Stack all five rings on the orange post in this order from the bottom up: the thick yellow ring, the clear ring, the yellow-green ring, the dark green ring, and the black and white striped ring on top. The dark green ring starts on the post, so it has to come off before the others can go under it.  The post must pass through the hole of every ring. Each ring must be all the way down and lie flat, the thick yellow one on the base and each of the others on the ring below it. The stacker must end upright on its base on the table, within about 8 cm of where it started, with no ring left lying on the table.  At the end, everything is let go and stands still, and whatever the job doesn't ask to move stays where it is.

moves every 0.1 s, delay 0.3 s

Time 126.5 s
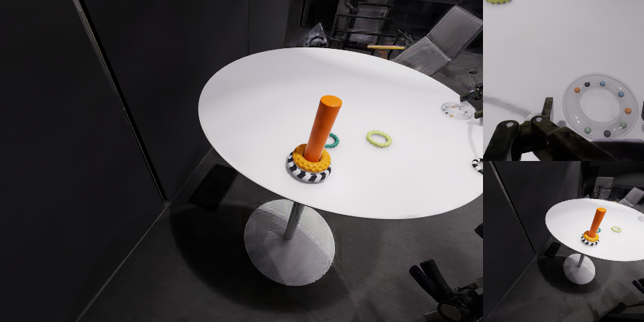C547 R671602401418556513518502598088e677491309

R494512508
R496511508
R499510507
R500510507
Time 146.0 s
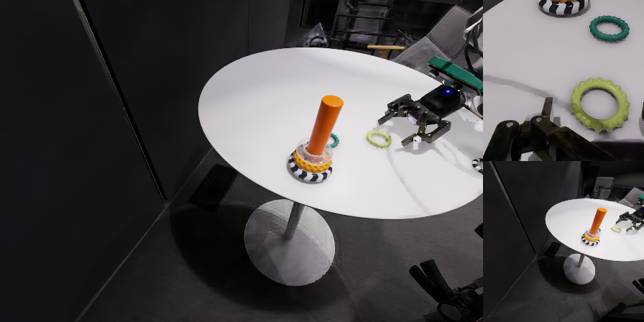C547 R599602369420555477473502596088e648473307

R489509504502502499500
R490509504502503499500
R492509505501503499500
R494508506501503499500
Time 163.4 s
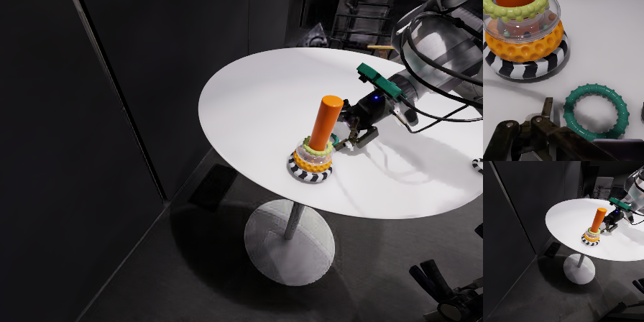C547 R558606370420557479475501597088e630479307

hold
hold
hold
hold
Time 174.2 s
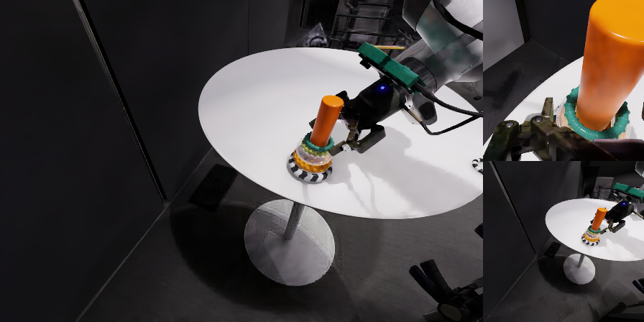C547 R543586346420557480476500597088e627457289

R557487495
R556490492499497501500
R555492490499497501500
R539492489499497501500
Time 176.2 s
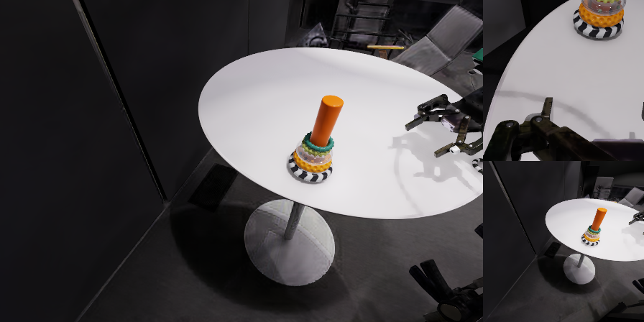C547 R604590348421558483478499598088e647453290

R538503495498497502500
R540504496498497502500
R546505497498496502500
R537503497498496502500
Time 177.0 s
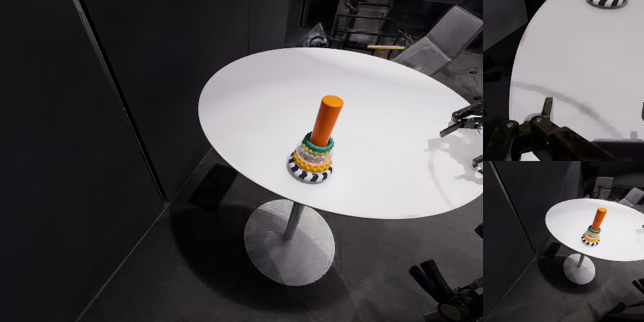C547 R626594346421559483478499598088e654456293

R539504497498496502500
R541505497497496502500
R544506497497496502500
R538505497497497502500
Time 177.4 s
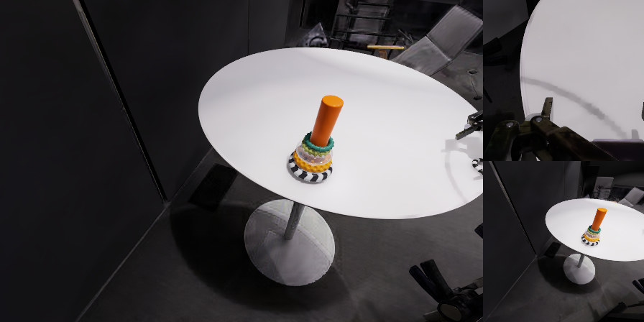C547 R637596346421559483478499598088e658458295

R535505496497497502500
R529504496497496502500
R526503496498496502500
R523502496498496502500
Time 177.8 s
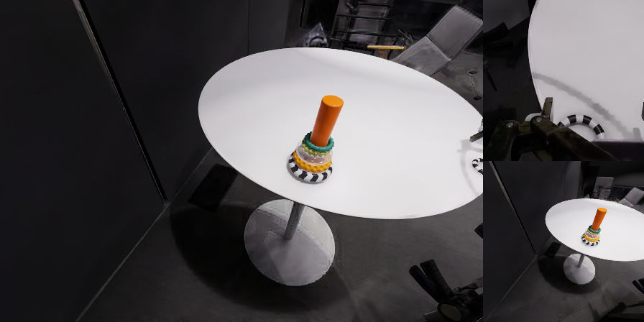C547 R647598346421559483479499598088e662461297

R520501495497496502500
R518501494497496502500
R517500494497497502500
R516500494497497502500
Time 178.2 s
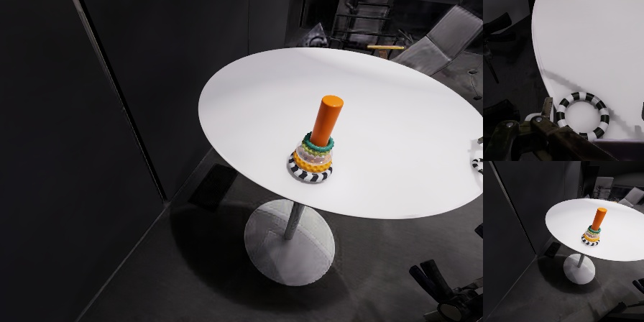C547 R653600347421559483478499598088e665464298

R516499494497497502500
R516499494498496502500
R513498494498496502500
R510497493497496502500
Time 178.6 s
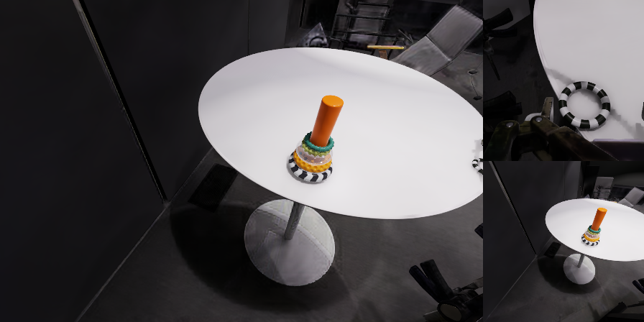C547 R656601347421559483479499598088e666465299

R508497493497496502500
R507496493497497502500
R507496493497497502500
R507496492497497502500
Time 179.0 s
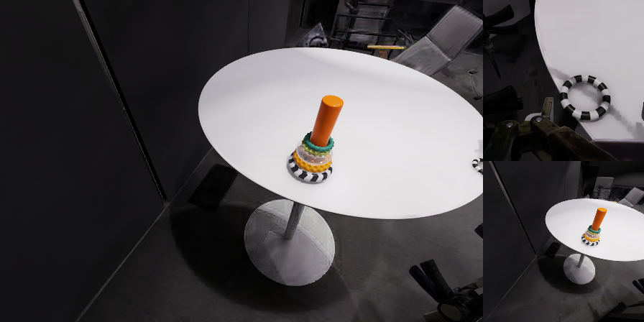C547 R657601347421559483478499598088e667466299

R506497494498498501500
R505499497
R502500499
hold
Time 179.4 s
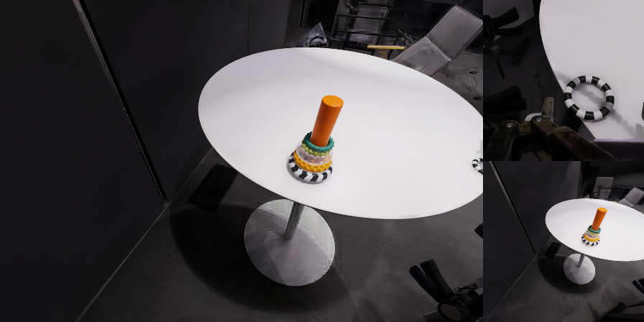C547 R659601346421557481476500597088e667466300

hold
hold
hold
hold
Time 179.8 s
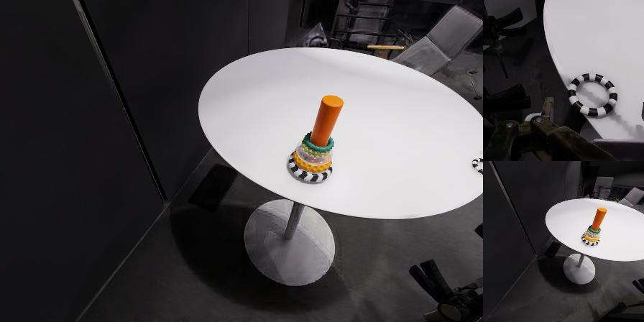C547 R659601345420557480475500597088e668467300

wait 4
R495505499
R492510499
R492510499
R489512499
R488512499
R488512500
R489511501
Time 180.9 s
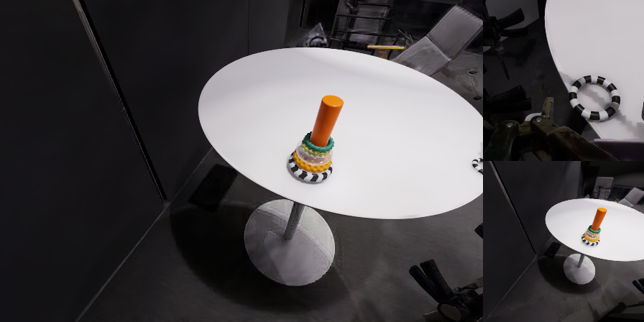C547 R657602344420556478474501597088e667468301

R491509502502503499500
R491508502502503499500
R490508502502503499500
R489508502502503499500
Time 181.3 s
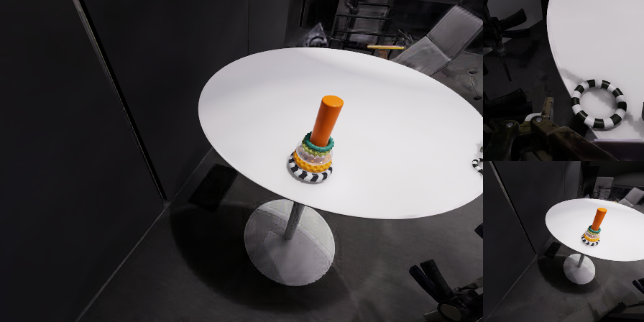C547 R655604343421556476473502596088e666469301

R490507502502503499500
R493506503502504499500
R495506503502504499500
R497505503502504499500
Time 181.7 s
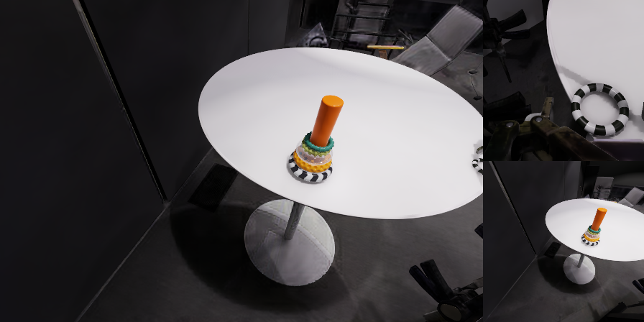C547 R652605343421556475472502596088e666469302

R497505503503504499500
R497505504503504499500
R498503502502503499500
R498501501
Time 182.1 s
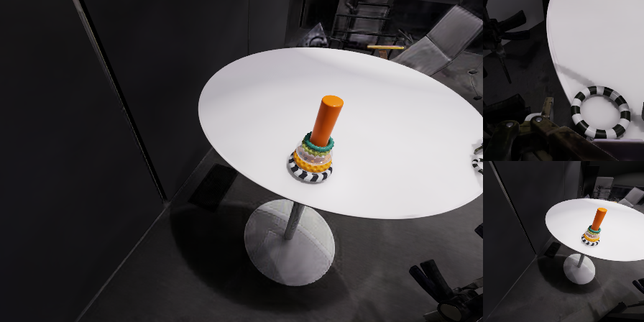C547 R652605343421556476473502596088e665469302

hold
R500498501
R500497500
R500497500
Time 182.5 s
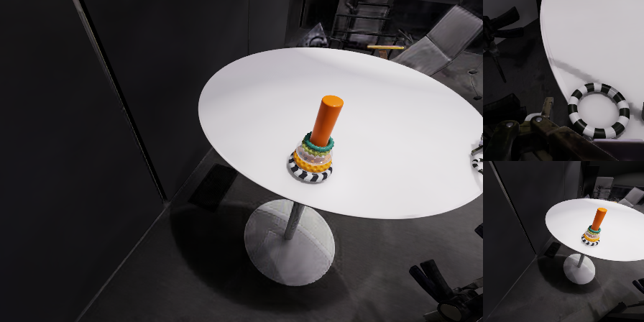C547 R651607344421557479476502597088e665469302

R500497500
R500497500
R500498500
hold
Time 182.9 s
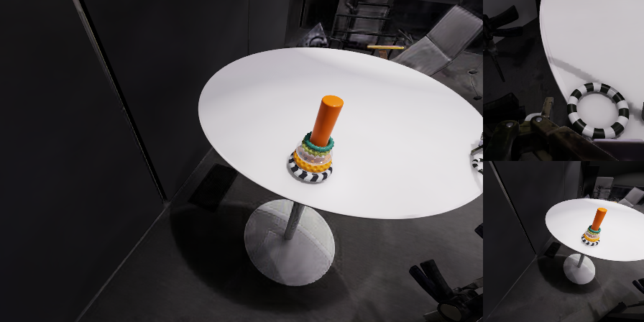C547 R651607344421557479475501597088e665469302

hold
hold
hold
R501500500500500500460
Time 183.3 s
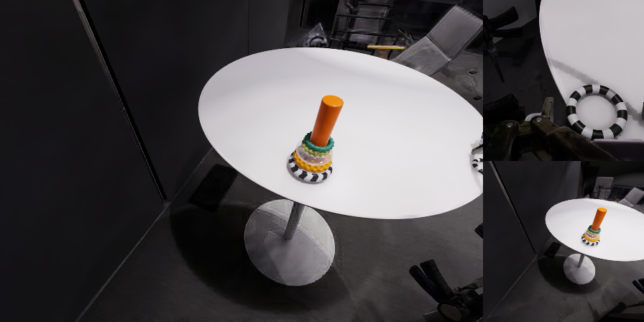C547 R651606344421557479475501597088e665468301

R501500500500500500460
R501500500500500500460
R501499500500500500460
R501499500500500500460
R500500500500500500460
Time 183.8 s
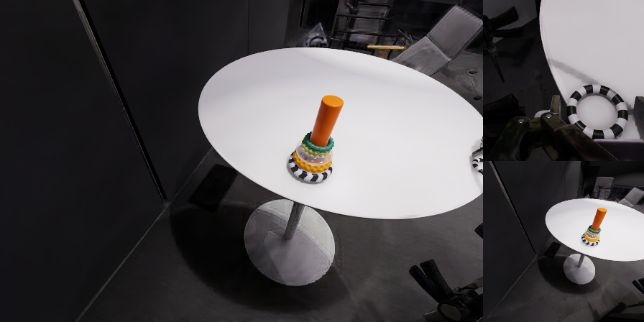C547 R651606344421557479475501597066e665468301

R499488499500500500460
R497476499500500500460
R484462499
R470450498
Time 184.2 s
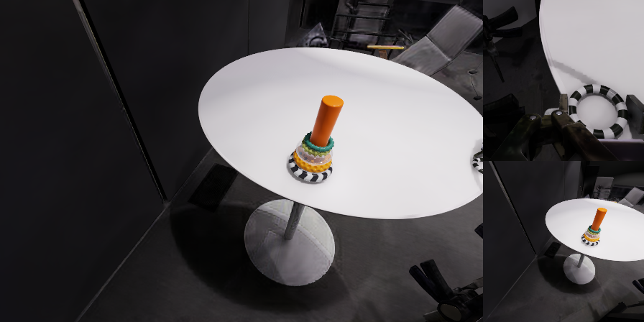C547 R651606344421557480476500597060e665467300

R453447496
R440447495
R439456494497500500490
R444465495
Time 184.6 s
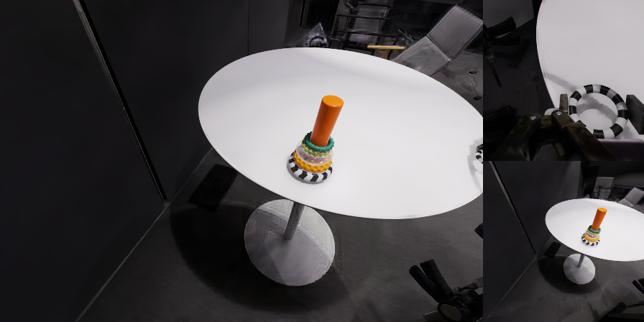C547 R646596345420557481475498597060e662461296

R451472495498502499490
R469482497498502498490
R470482498498502498490
R468481500498503499490
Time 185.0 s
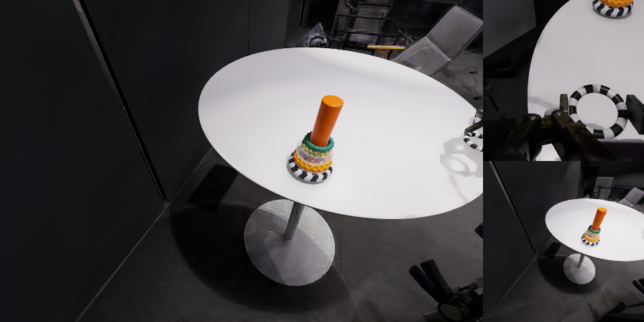C547 R628584344420556479473498596060e656452288

R461478501498503499490
R468483501498502499490
R466481500498502499490
R464479500498502499490
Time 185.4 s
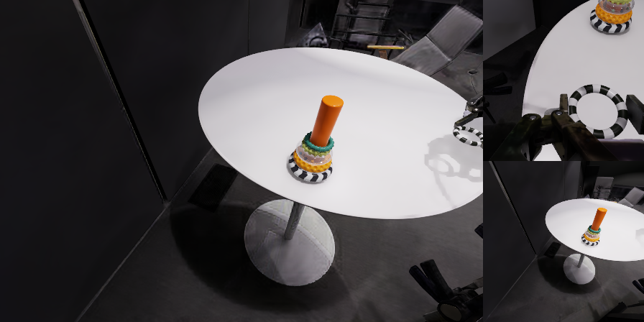C547 R619579344420557479474498596060e653448283

R459477501498503499490
R468482501498502499490
R467480501498502499490
R465479501498502499490
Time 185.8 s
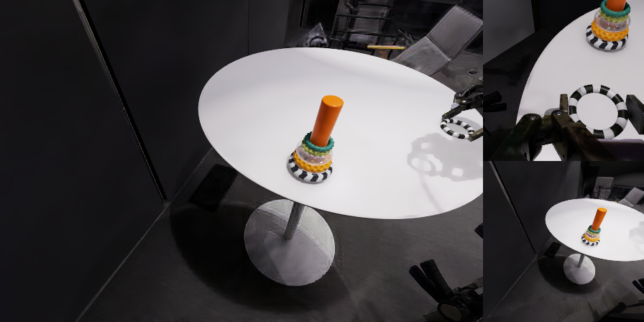C547 R609574344420557479473498596060e650446279

R460476501498503499490
R468481501498502499490
R466480500498502499490
R464478501498502499490
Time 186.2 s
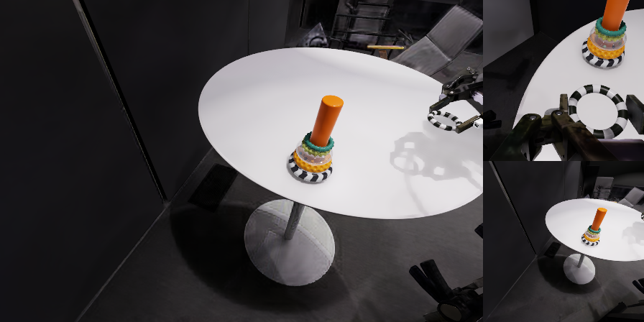C547 R599569344420557479473498596060e647443275

R459476501498503500490
R468480501498502500490
R466480501498502500490
R464479501498502500490
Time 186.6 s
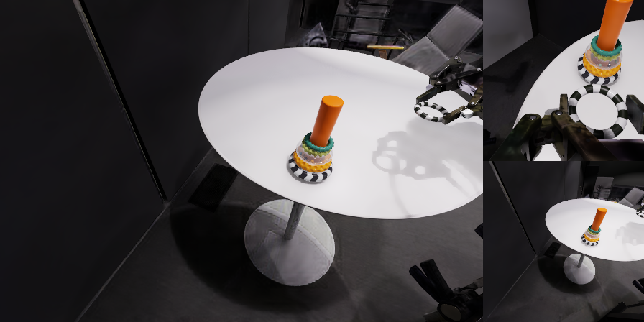C547 R589563344421557479474498596060e645441271

R458477502497502500490
R466481502498502499490
R462482504498502499490
R458483505498502500490
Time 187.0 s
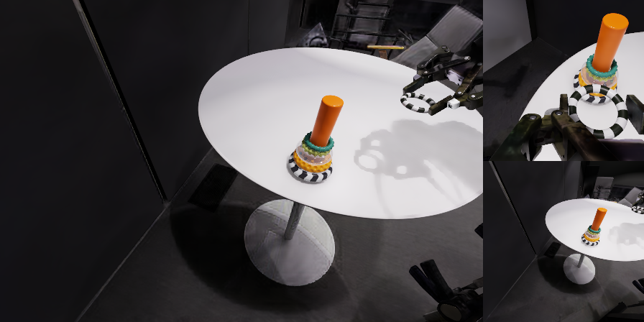C547 R580558343421557479474498596060e643440268

R452482506498502500490
R462486506497502500490
R459490506497502500490
R457493506497502501490
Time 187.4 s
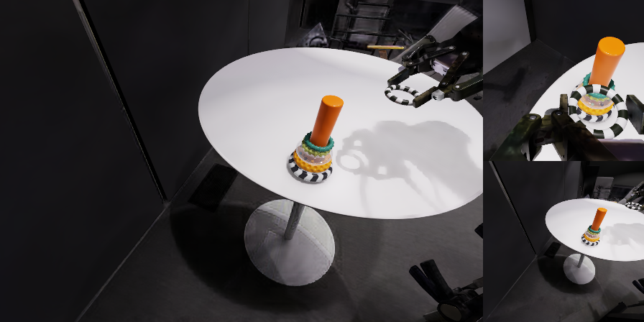C547 R570554343421558480474498597060e641439266

R454495506498502501490
R459498507
R462503507497501500490
R467507509497501501490
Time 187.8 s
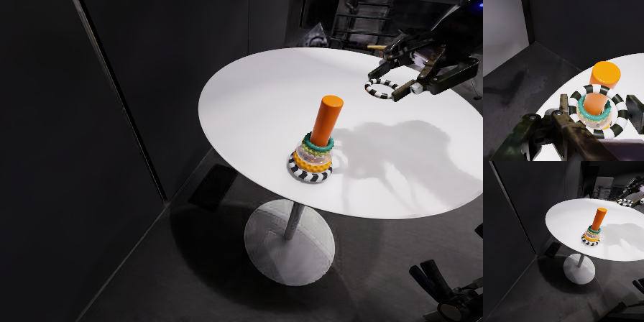C547 R559551343421558480474498597060e639439265

R470509510496501501490
R472509510496501501490
R474508510497501501490
R476507509497501501490
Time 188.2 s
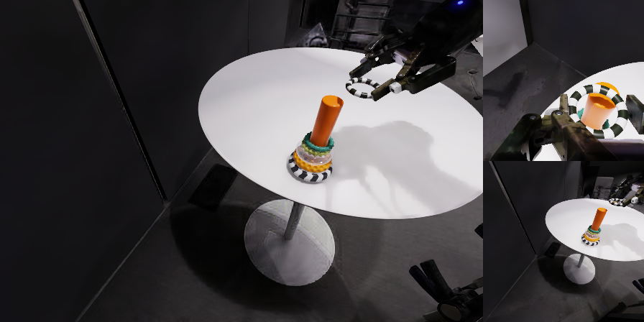C547 R552552342421558480474498597060e637440266

R477505508497502501490
R478505508497502501490
R479505508497501501490
R480504507497501501490
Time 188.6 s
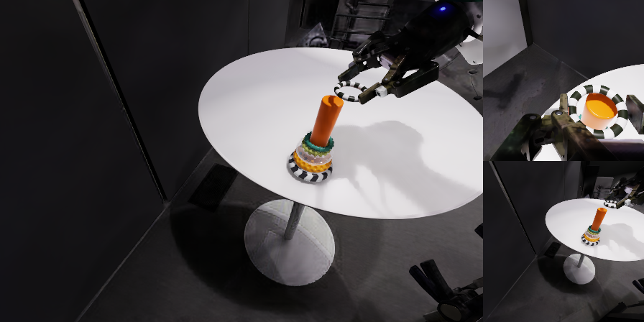C547 R548554343421558480474498597060e635441268

R483504508497501501490
R485503508497501501490
R487503507497501501490
R487502507497502501490
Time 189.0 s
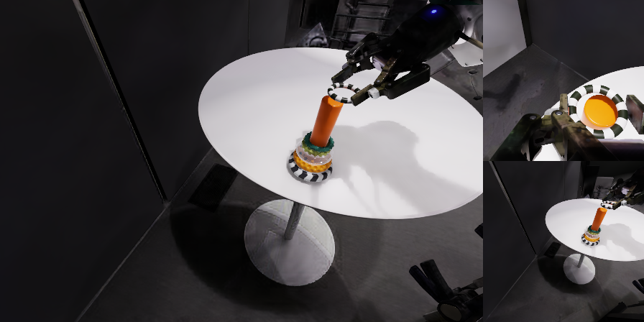C547 R545554343421558480474498597060e634442269

R488502507497502501490
R488502506497501501490
R489502506497501500490
R492502504
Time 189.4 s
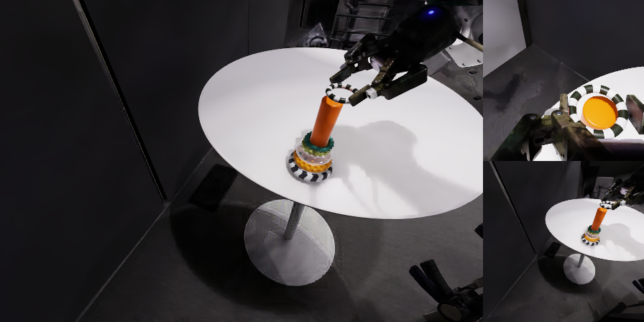C547 R545554343421558480475498597060e634442270

R496502503
hold
R502499501
R503498500
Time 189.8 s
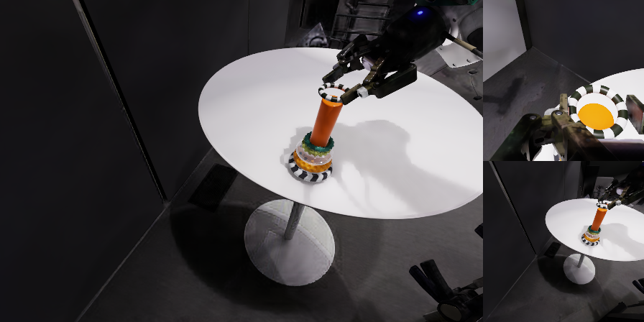C547 R541555344421557479475501597060e633443272

R503498499
R502498498
R502498497
R501498497
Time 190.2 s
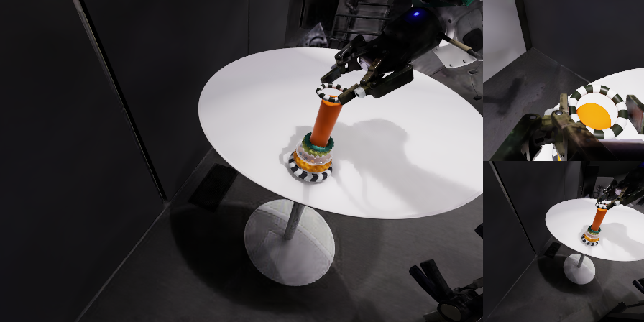C547 R542555345421557480476501597060e632444272

R501498497
R502498497
R502498498
R502498498
R502498498
R502499497
R502499497
R502500497
R501500498
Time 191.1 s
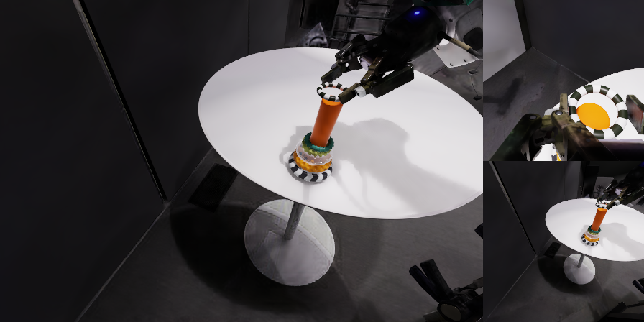C547 R542555345421557480476500597060e632444272

hold
hold
hold
hold
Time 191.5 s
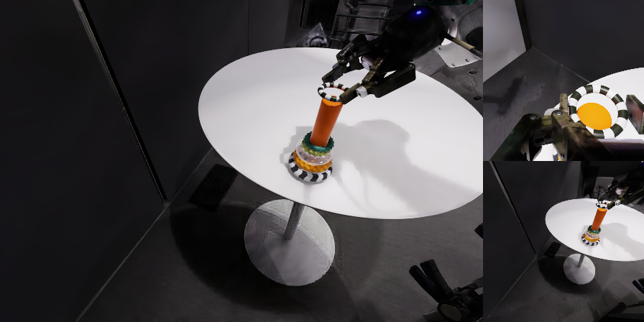C547 R542555345421557480476500597060e633444272

R501502499
R502504499
R502508499
R502511500
R501516501
R500521502
R498530503
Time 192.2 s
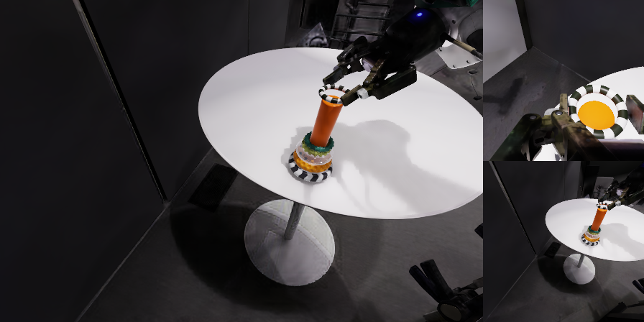C547 R543556344421558479476501597060e633444272

R497538505
R497548506
R498558505
R500566504
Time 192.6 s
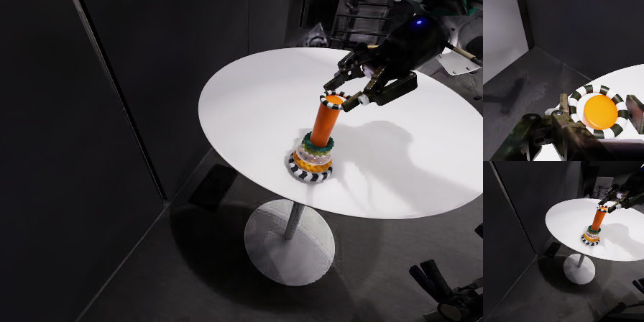C547 R543558343420557479476502597060e632444273

R503566501500499497490
R502564501
R497546506
R494530512503501501490
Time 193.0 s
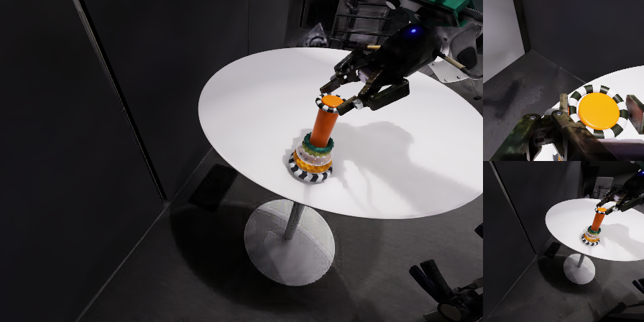C547 R543566343420556479476502597060e631447276

R492521514504501501490
R493518513504501501490
R493519513504501501490
R493520512503501501490
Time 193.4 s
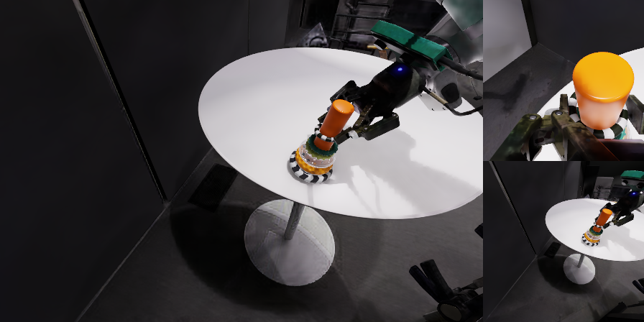C547 R544576341421557477474504597060e629451282

R494521512503501500490
R494520511503501500490
R494517511503501500490
R494514511504501501490
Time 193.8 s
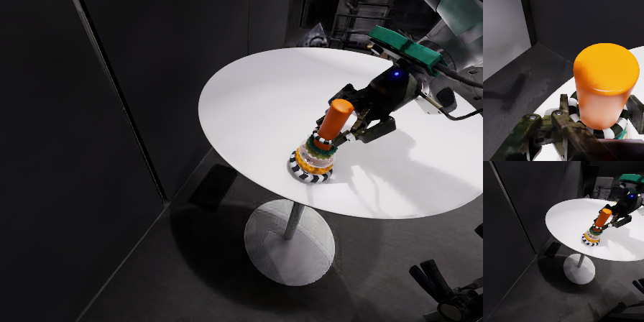C547 R544578342421557477474504597060e628452284

R494512511504501501490
R494511511504502501490
R494511511503502500490
R494510508
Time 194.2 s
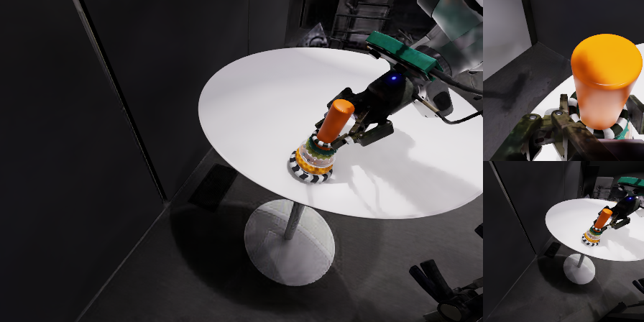C547 R544580342421557477474503596060e628453285

R494508505
R496504503
R498501501
hold
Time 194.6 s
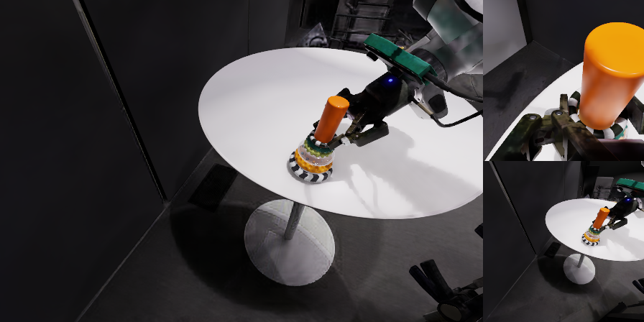C547 R543582344421557479475501597060e627455286

hold
hold
hold
R502499499
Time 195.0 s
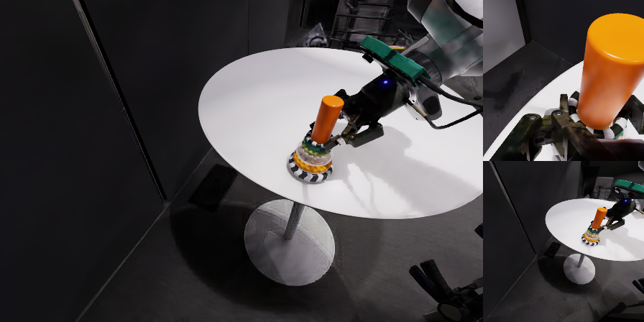C547 R542583345421557480476501597060e627455287

R502499499
R502499499
R502499499
R502499499
R502499499
R502499499
R502499499
R501499499
R501499499
R501499498
R501499498
R501499498500500500527
R501499499500500500527
R501499499500500500527
R500498499500500500520
R506492502501499501512
R513487504
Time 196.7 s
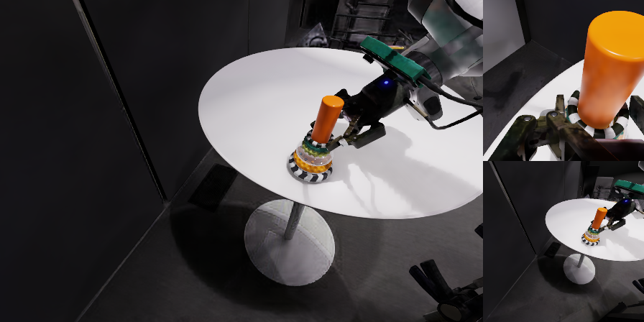C547 R543583344421557479476501597076e627455287

R526478507
R537471509
R546464508
R550460507
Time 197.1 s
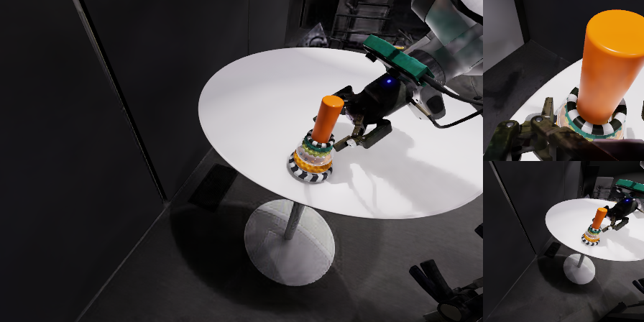C547 R545581346420558481477500597088e629454286

R549460506497498500500
R547461504497498500500
R531472499496498500500
R517483495496498500500
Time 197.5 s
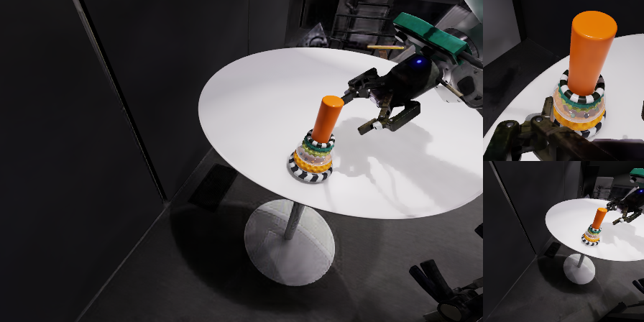C547 R559572351420557482477497597088e634449282

R505492492496498499500
R500498492496498499500
R499499493496498499500
R499498494496498499500
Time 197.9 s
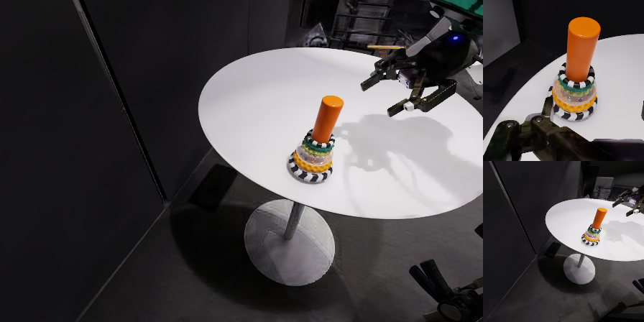C547 R567565352420557483477497597088e638446278

R499498496497498499500
R500497499
R500497502
R500498504
